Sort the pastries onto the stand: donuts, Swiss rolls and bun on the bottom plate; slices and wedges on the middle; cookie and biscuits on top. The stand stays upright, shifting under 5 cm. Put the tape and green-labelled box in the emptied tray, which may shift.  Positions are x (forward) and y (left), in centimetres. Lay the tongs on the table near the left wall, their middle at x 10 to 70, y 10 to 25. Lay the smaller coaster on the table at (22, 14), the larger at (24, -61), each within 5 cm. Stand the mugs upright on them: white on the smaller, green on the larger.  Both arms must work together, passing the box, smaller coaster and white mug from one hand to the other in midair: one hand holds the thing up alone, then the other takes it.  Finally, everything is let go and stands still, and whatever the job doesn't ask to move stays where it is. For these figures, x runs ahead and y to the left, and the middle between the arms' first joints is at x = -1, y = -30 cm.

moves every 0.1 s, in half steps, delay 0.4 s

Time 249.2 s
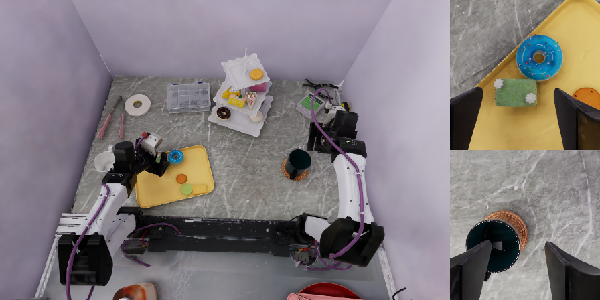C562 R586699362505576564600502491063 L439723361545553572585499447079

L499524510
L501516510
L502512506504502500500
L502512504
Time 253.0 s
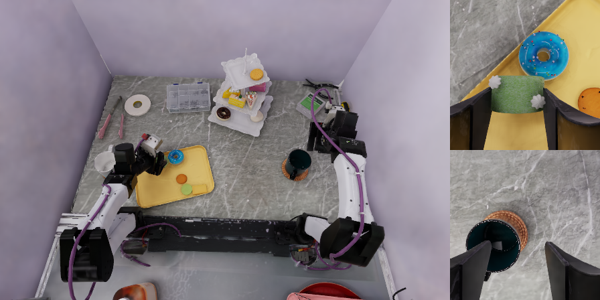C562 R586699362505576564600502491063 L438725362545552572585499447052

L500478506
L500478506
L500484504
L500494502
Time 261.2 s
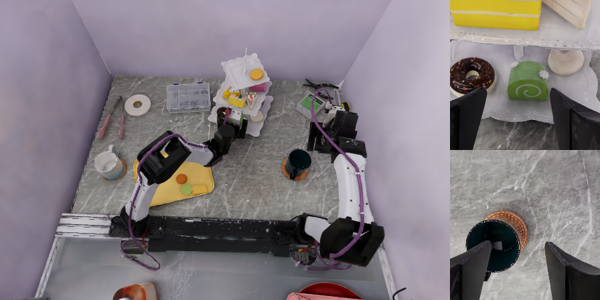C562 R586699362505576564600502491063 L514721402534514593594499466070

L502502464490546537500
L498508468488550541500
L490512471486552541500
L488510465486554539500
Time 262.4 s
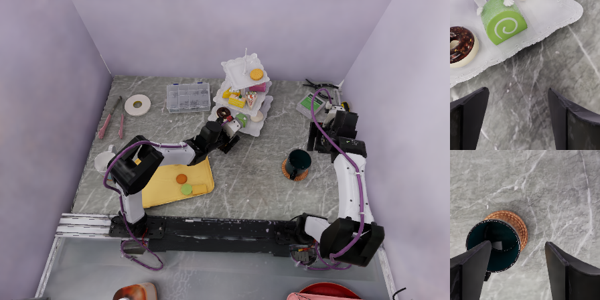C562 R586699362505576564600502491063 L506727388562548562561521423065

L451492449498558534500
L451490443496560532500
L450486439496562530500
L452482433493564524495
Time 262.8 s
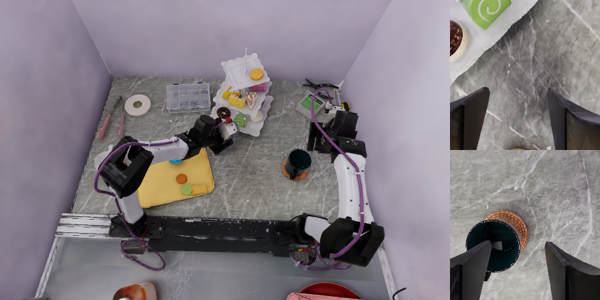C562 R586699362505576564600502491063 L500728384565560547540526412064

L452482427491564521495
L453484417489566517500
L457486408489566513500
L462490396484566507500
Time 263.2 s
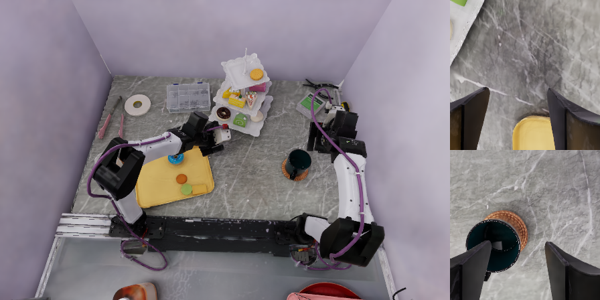C562 R586699362505576564600502491063 L491729379562572532515528405063

L463492388482568503500
L465492378478568499500
L464494368476566495500
L464492360471564492500
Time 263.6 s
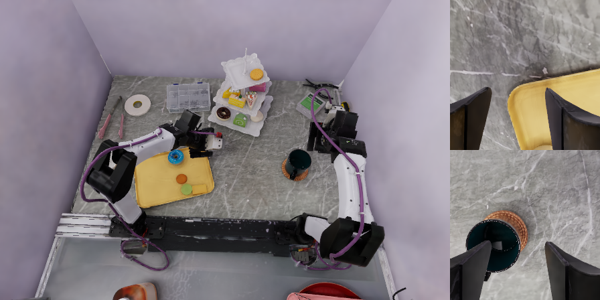C562 R586699362505576564600502491063 L483729372560579513488525404060

L461490354469562488500
L459496352465556486500
L462500358463550484500
L468500370463540484500
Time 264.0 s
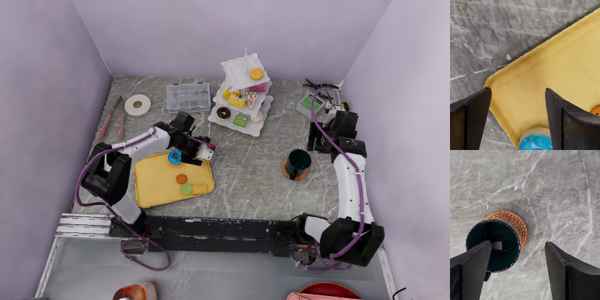C562 R586699362505576564600502491063 L478729361559580493463520409060

L475498385465532486500
L480496397465522488500
L485494407467516488500
L485494415467512490500
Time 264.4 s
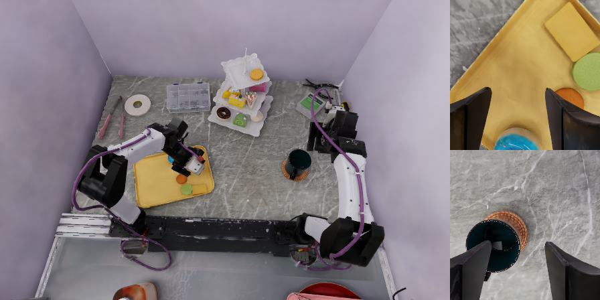C562 R586699362505576564600502491063 L472731348557578473444513418060

L487494423469510490500
L490492428469508492500
L490494428469506492500
L490496428468504494500
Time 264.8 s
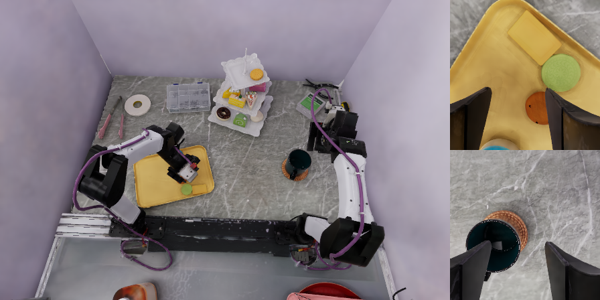C562 R586699362505576564600502491063 L470732341556574464437510423060

L488498429466502494500
L492496434468500496500
L494492438470500496500
L499490442472500496500
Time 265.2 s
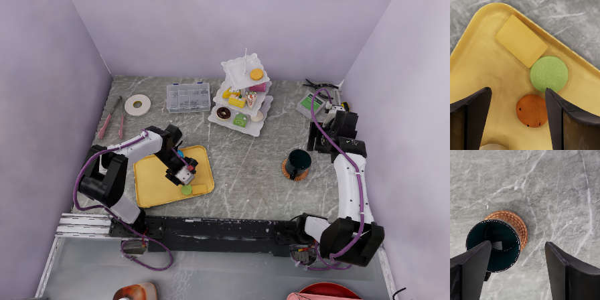C562 R586699362505576564600502491063 L468733338556573460435509425060

L499490444472500494500
L499490444472500494500
L499490444472500494500
L497490450476500495500
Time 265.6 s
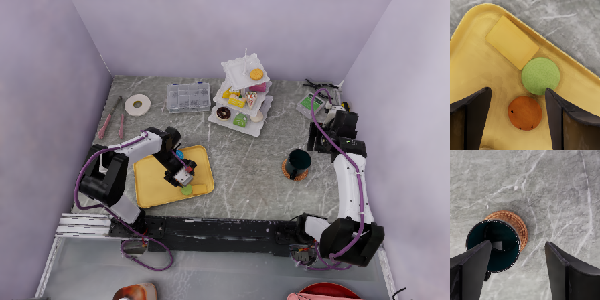C562 R586699362505576564600502491063 L467733337556572459435507425060

L498490462480500497500
L498490474486500499500
L497494484492500500500
L498498494
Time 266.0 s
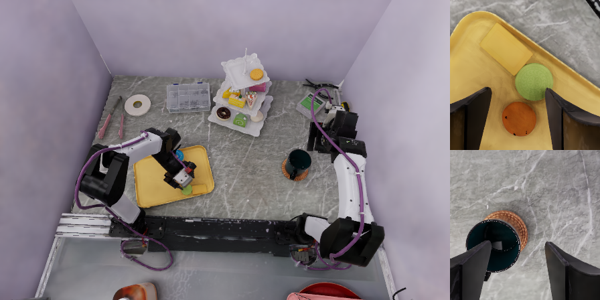C562 R586699362505576564600502491063 L467733333557568454434504425060

hold
hold
hold
hold
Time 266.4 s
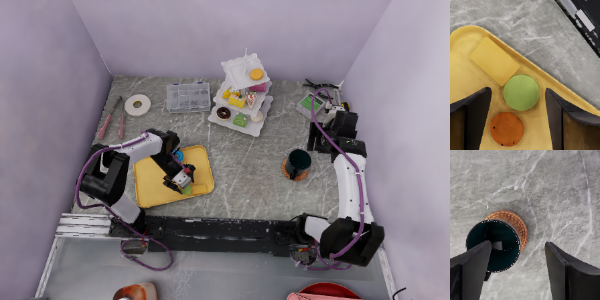C562 R586699362505576564600502491063 L467732330557565450434500424060

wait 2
L500506506
L501512510506500500500
L501522512
L501526514
L501528514
L501520514
L501520512
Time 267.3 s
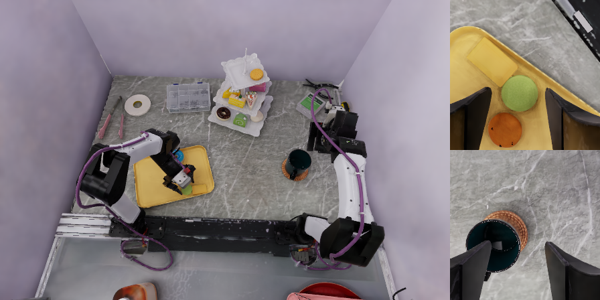C562 R586699362505576564600502491063 L467733330557565450435500424060

L498520508504500500500
L498522506
L498520504
L500516504
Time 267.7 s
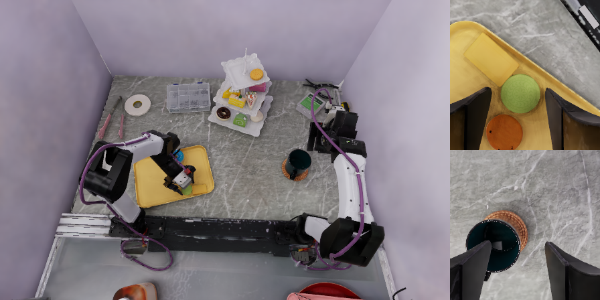C562 R586699362505576564600502491063 L467735331558565450435500424060

L500512506
L500508506
L500506508
L500506508
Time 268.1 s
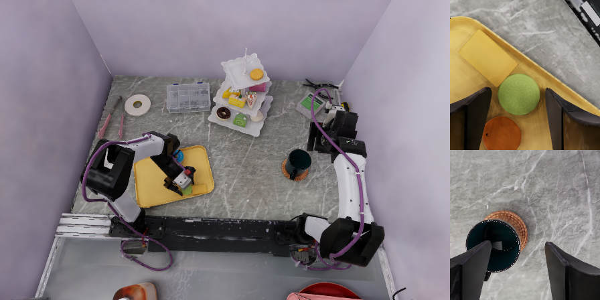C562 R586699362505576564600502491063 L467738330558564450435499424060

L500506508
L500506508
L500506508
L500506508
L500504506
L500504504
L500504504
L500504504
L500504504
L500504504
L500504504
L500504504
L500504504
L500504504
L500504504
L500504504502502502473
L500504504502502502473
L500504506502502502481
L500504504502502502490
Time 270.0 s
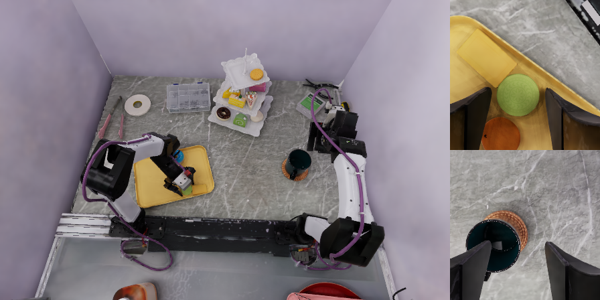C562 R586699362505576564600502491063 L467738330558564450435499424060

L500504506502502502490
L500504504502502502490
L498496500500502502490
L496488496498502504490
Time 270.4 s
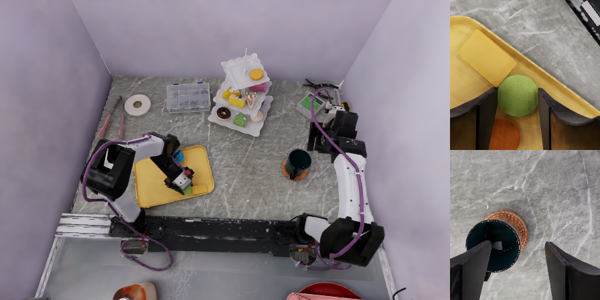C562 R586699362505576564600502491063 L467738330558564450435499424044

L496474496
L496462498
L498456504502502502490
L500452506
L502454502
L500456496
L500460492
L499462490
L500462492
L500462492
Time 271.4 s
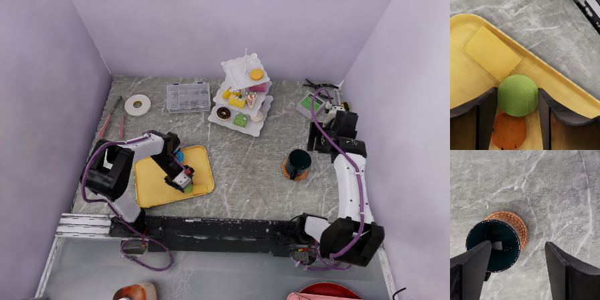C562 R586699362505576564600502491063 L467737332557566451434501425044

L499466490
L497478486494498500490
L495490482490498503490
L497498486492498502490
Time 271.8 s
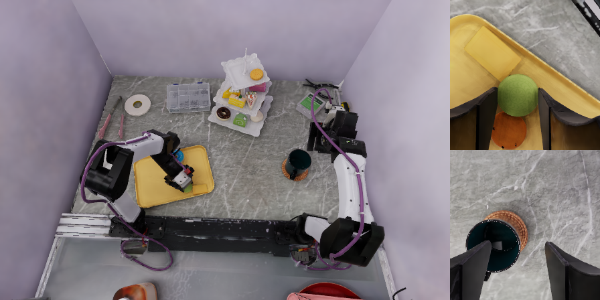C562 R586699362505576564600502491063 L467735333557566452434502425044

L499500490494498500490
L502500496
hold
hold
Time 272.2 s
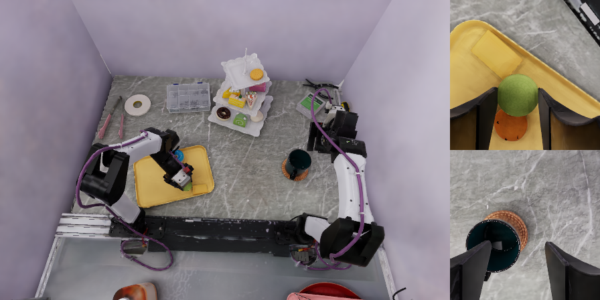C562 R586699362505576564600502491063 L467732331557566451434501425044

hold
hold
hold
L509498514498490500490
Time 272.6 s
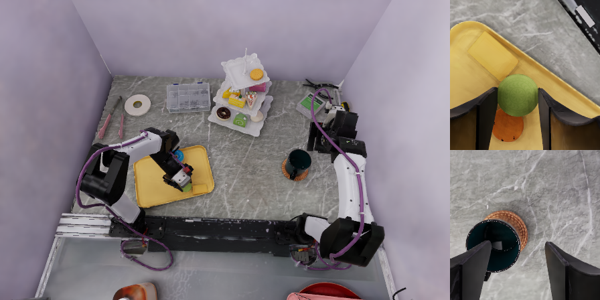C562 R586699362505576564600502491063 L466732331557566451435500424043

L514496529498482504490
L523486557498470504490
L535476582502464502490
L537474588504464500490
L537472590504464500490
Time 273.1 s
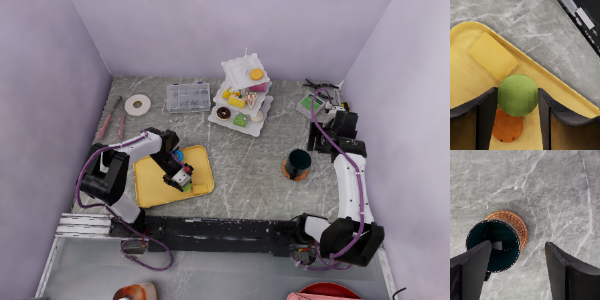C562 R586699362505576564600502491063 L467732331558565451437497422043

L535472588502462498490
L538468596502460496490
L531476578502468496490
L536462594500464492490
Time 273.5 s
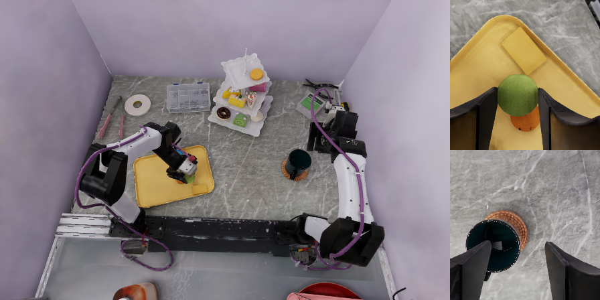C562 R586699362505576564600502491063 L471727341564567461450498414043

L542448610499456490490
L550426633501450486490
L552412641503446482490
L548408641505446482490
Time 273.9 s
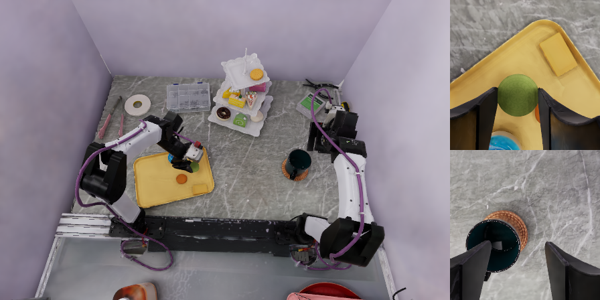C562 R586699362505576564600502491063 L475722350569567472464497407043

L544408644507444484490
L541406646511444485490
L537404650515444487490
L535398652517442487490
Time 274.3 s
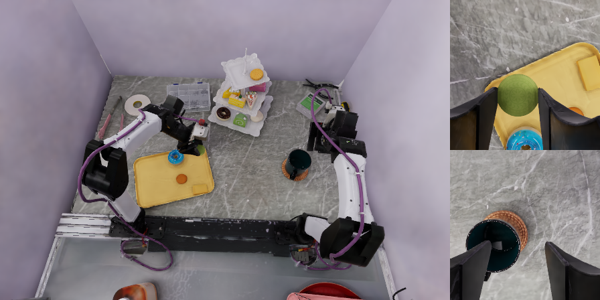C562 R586699362505576564600502491063 L482710368577562490487499401043

L533394650519442485490
L532384644521442481490
L532376638521442477490
L536372634520446469490
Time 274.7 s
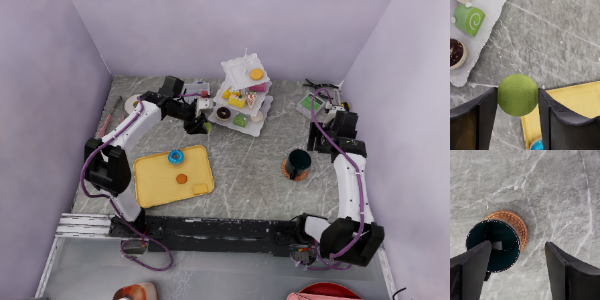C562 R586699362505576564600502491063 L488695385582556510511501401043

L540370634518448463490
L538394632516456463490
L534414628514462465490
L529436615512470469490
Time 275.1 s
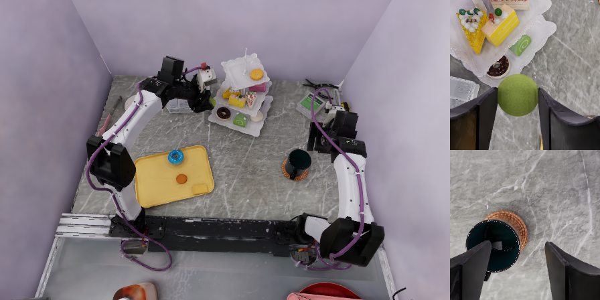C562 R586699362505576564600502491063 L492678401582547532535503406043

L532454610513474475490
L536462608515478479490
L527466589517482485490
L532472576519484489490
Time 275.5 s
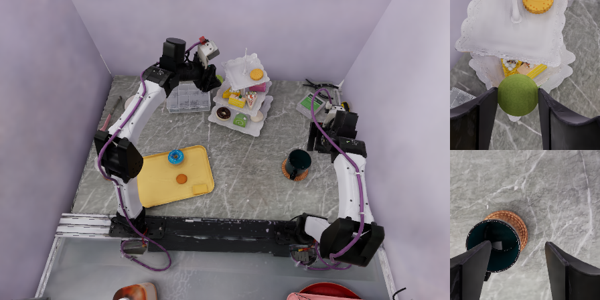C562 R586699362505576564600502491063 L497667415582535545549497413043

L536474562520488493490
L533466554522490493490
L531478550522490493490
L523492545518490495490
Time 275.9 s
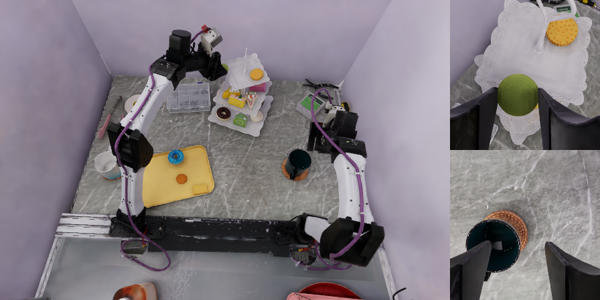C562 R586699362505576564600502491063 L501667425582531549553492416043

L515490545520488495490
L513492543520490495490
L508490540520490495490
L508494538518490495490
